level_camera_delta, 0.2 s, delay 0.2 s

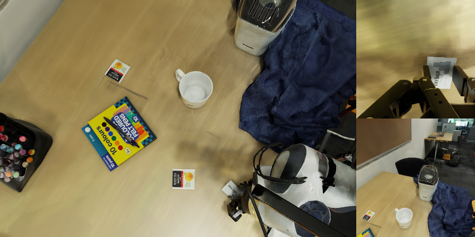R 161 954 57, -22 96 19, -69 -2 -72, 35. Camera 980, 0 96 28, 100 0 0

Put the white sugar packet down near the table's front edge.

R508506492501497500465
